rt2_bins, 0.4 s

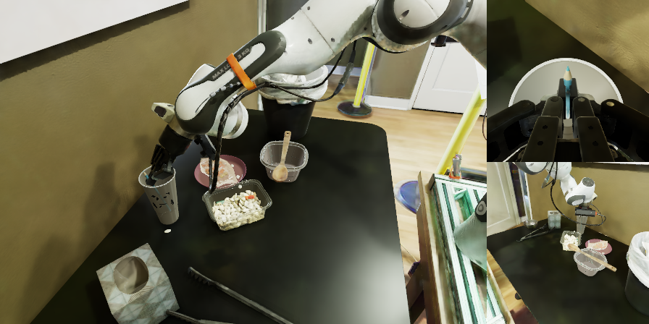R 821 132 161, 45 43 -78, 69 -72 0, 6. Camera 356 563 654, 32 -73 -61, -93 -38 -4

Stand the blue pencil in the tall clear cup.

0 128 128 128 128 128 128 255
